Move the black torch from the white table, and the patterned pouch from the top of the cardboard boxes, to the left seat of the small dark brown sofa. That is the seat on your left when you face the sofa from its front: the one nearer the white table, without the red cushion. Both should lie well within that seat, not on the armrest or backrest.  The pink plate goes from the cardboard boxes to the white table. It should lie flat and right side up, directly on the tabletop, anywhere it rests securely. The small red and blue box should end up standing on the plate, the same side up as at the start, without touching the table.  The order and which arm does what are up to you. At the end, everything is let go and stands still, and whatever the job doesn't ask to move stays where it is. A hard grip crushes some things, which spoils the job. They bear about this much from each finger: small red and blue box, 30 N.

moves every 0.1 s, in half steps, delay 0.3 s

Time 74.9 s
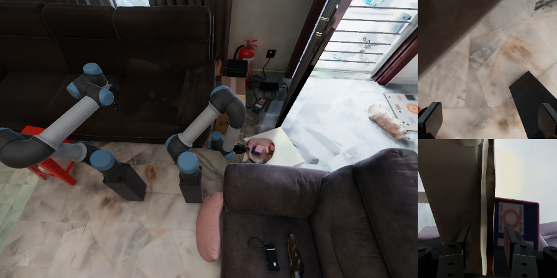C558 R578832432599503487503400500031 L351741456500600496571497430085

R451498506502500518500
R451498506502500518500
R462494504505500529500
R473490504505500539500
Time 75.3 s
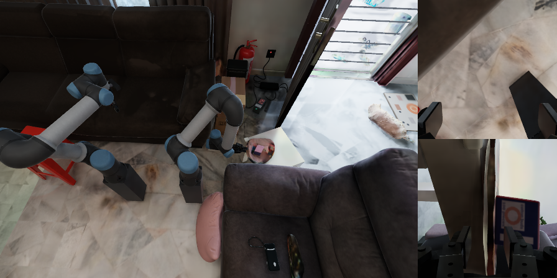C558 R574833433599509487509400500031 L351741456500600496571497430085

R484486502507500548487
R492482502507500555487
R494484501508500543470
R497488501505502529470
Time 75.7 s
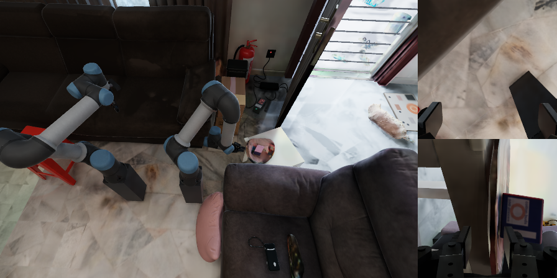C558 R569832434597520488520402498031 L351741456500600496571497430085

R499492502503502517476
R501494503502502508483
R502496501502500504490
R503498502
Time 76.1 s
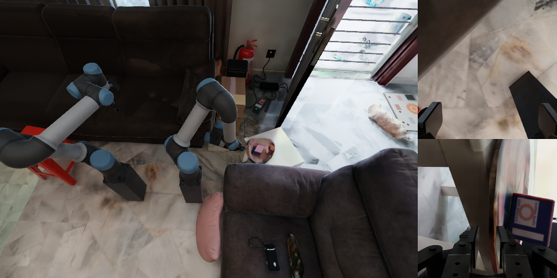C558 R568831434592538488538408496014 L351741456500600496571497430085

hold
hold
hold
hold
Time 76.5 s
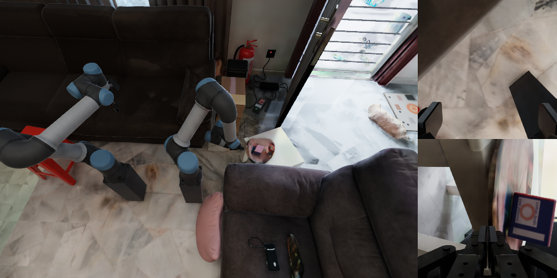C558 R568830434591541488540409495001 L351741456500600496571497430085

hold
hold
R510500499
R523500498
